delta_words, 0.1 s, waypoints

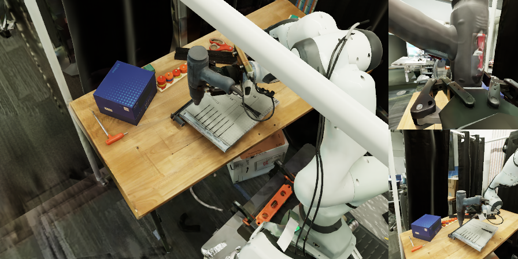R -7 981 826, -93 -20 -30, -30 -1 95, 68. Camera 1234, -1 84 54, 100 1 0

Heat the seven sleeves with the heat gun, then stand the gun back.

R right 80 up 60 away 20 tipaway 18 cw 4 tipleft 5 close 39
